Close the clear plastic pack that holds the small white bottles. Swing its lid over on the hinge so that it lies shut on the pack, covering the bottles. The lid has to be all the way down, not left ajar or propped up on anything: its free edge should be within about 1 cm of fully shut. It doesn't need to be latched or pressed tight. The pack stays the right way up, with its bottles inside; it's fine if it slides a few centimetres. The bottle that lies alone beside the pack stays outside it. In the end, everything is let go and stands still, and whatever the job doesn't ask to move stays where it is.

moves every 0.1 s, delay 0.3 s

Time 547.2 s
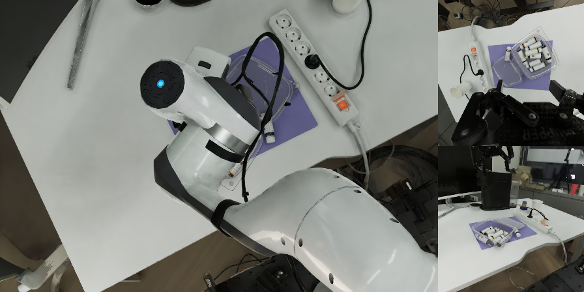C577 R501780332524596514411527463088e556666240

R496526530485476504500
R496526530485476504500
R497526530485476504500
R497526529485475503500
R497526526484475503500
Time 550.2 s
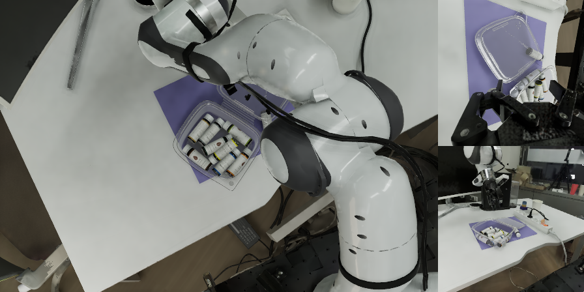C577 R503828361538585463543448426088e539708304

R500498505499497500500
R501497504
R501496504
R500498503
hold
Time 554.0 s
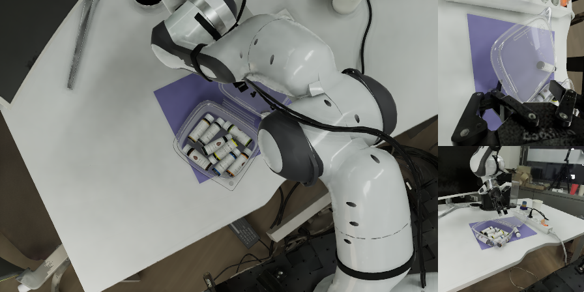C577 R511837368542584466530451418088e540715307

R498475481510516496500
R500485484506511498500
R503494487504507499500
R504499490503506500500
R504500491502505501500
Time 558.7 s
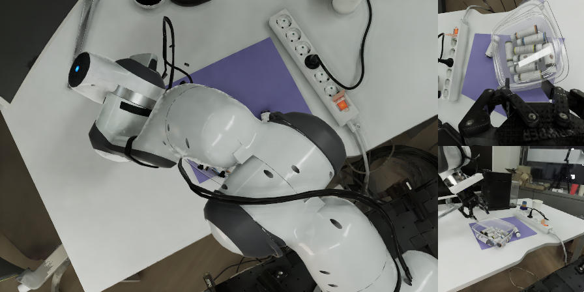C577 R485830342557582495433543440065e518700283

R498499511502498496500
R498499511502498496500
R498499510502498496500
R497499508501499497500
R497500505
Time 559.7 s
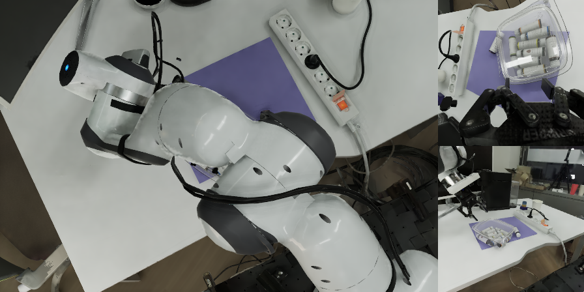C577 R483830345561579498436548440065e516704285

hold
hold
R502499499
R502499500
R502499499
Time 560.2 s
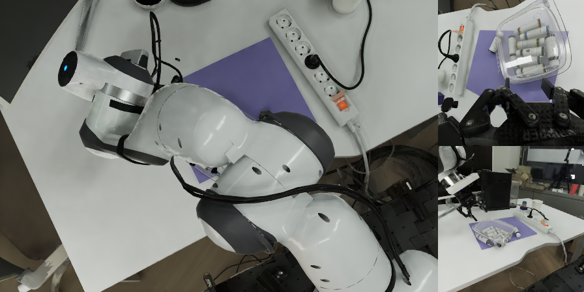C577 R482830345561579498436548440065e515704285

hold
hold
hold
hold
hold
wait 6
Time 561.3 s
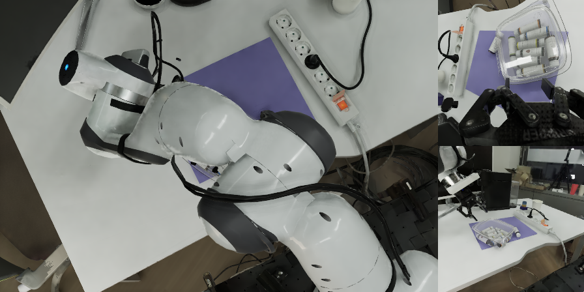C577 R483830345561579498435547440065e516704285

hold
R495485503501499505524
R491469506501498509524
R492454505500496513521
R495445503499495515511
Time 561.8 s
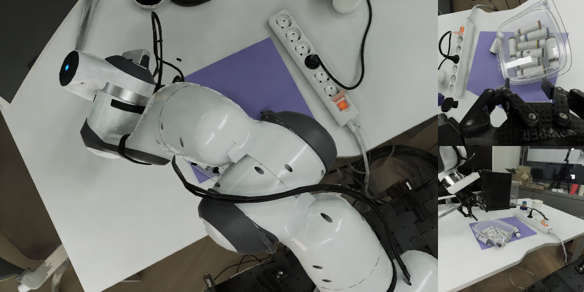C577 R483830345561579498436547440066e517702284

R500442497498495517500
R503444492498495518500
R504462490498496513500
R503480490497497509500
R500496491497498505500
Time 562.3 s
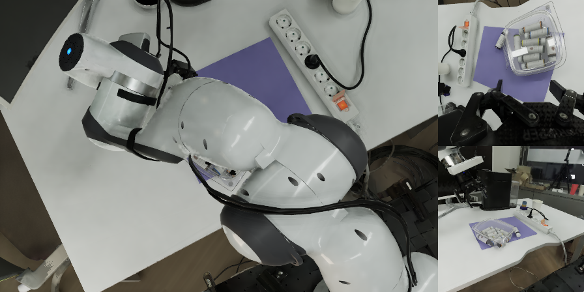C577 R481810348548588502431539439089e525691279

R496506494497499504500
R494508497497499504500
R493506499497499504500
R494504500497499503500
R496502502
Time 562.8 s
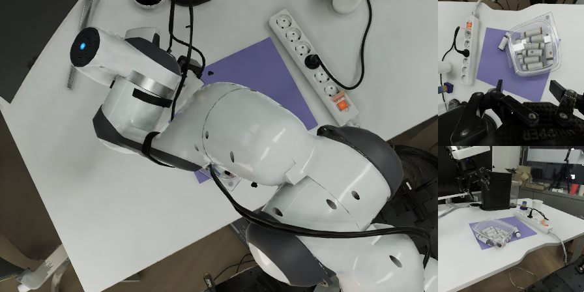C577 R483804346543590503431536437089e532683274

R497501502
R498501502
R498501502
R498501502
R498501502
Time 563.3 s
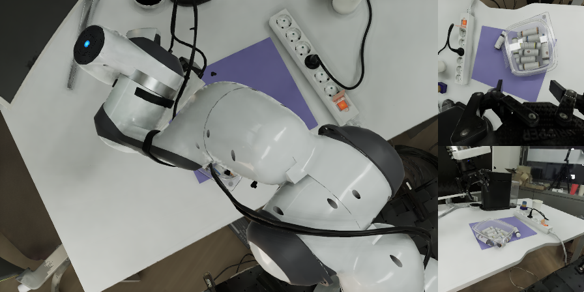C577 R482805345540591501430532436089e532683274

R498500502
R499500502
hold
hold
hold
hold
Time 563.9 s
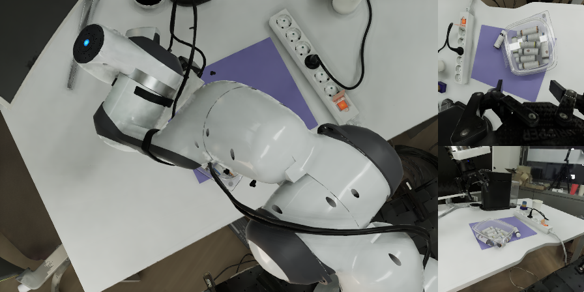C577 R481805346540592501430531436089e532683275

hold
hold
hold
hold
hold
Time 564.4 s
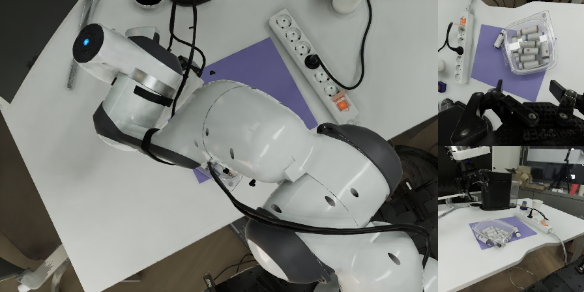C577 R481805346540592501430531436089e531684275

hold
hold
hold
hold
hold
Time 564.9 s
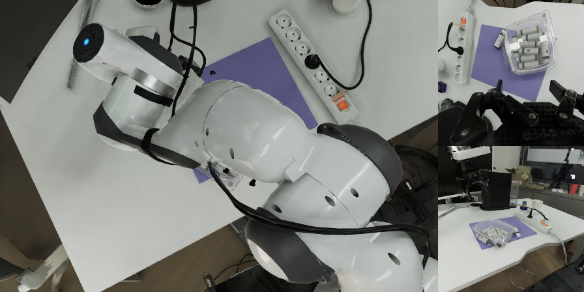C577 R481805346540592501430532436089e532684275

hold
hold
hold
hold
hold
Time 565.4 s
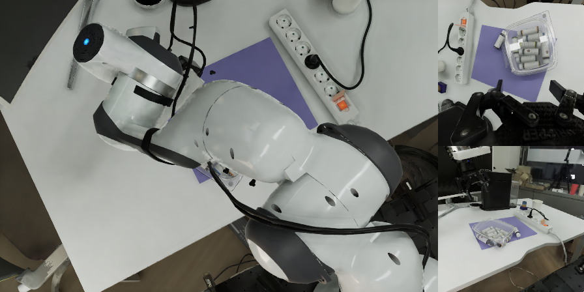C577 R481805346541591501430532436089e532684275

done
